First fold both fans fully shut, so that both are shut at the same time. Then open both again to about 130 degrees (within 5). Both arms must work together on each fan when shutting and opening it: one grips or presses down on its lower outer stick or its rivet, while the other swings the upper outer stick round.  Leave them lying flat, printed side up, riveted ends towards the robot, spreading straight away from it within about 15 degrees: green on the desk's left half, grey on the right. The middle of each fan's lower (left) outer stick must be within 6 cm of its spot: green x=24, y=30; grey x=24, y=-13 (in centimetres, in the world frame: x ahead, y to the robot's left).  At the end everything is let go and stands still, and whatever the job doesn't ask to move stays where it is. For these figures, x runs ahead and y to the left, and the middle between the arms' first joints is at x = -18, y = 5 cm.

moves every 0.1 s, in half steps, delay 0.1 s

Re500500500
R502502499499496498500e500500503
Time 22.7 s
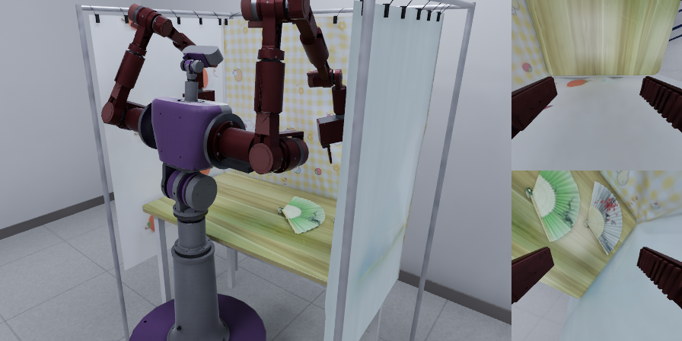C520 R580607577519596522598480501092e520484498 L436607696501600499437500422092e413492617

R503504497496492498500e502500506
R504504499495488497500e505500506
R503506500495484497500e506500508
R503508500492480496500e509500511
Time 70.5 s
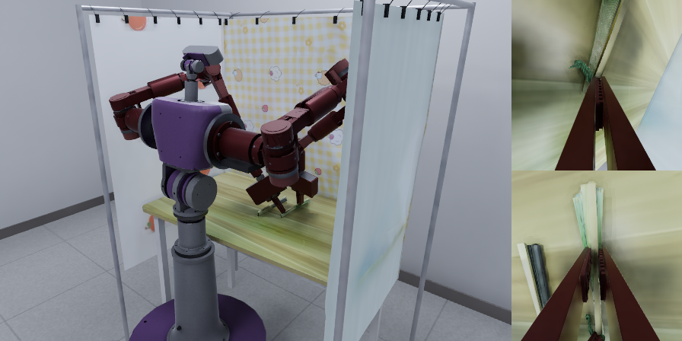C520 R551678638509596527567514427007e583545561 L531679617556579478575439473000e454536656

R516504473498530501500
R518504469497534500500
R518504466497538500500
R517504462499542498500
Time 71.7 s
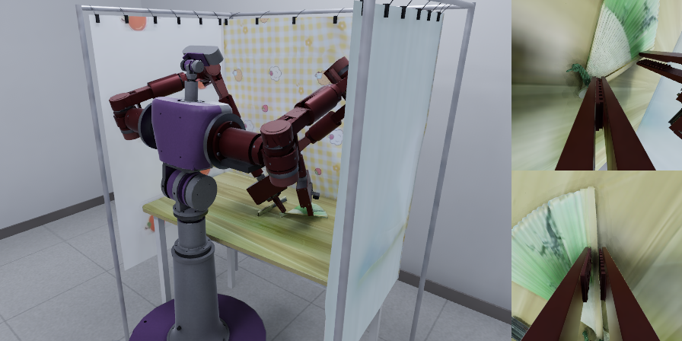C520 R559680612526596506480511403007e582543560 L531678617557579478574439473000e454536656

R485500455496544501500
R482500457498544501500
R478502458498542501500
R476500463498542501500
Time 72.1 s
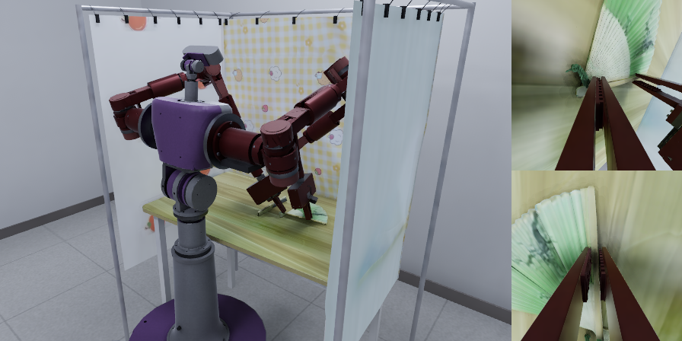C520 R555680603526597495448509415007e582543561 L531678617557579478575439473000e454536656

R473500462497544503500
R469500463497544503500
R467500468497542500500
R467500473498542501500
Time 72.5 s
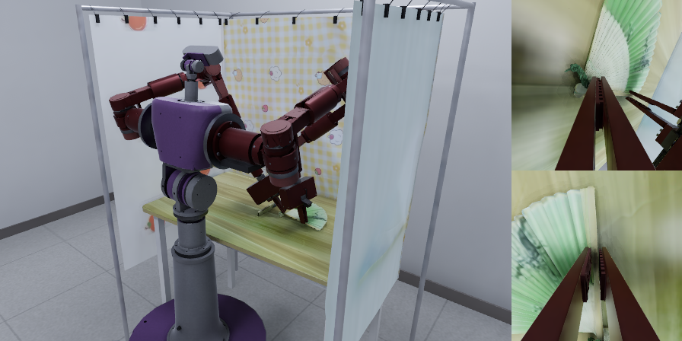C520 R549680595521597486423508437007e582544561 L532678617557579478575439473000e454536656

R465500477498540501500
R468500480498534501500
R470500483498532501500
R474500488498528501500
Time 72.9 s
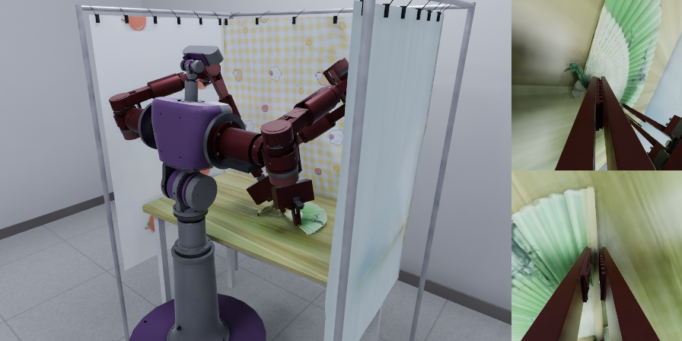C520 R542680591515597480408507462007e581545563 L532678617557579478575439473000e454536656

R475500489500524503500
R481500493500518503500e491492505
R485498495498516501500e490490506
R487498498500512500500
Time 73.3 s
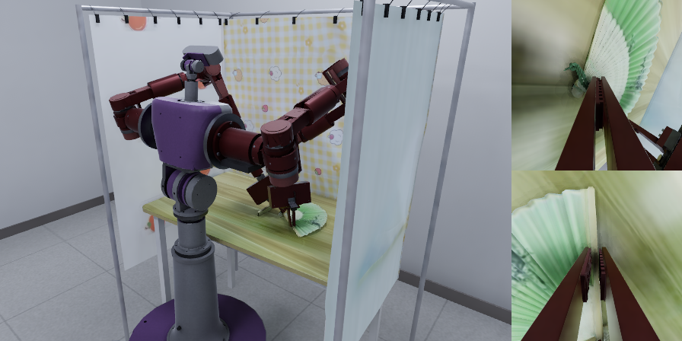C520 R537681589510597478403505478007e581545563 L531678617557579478575439473000e454536656

R489500496500510500500
R495500497
hold
hold
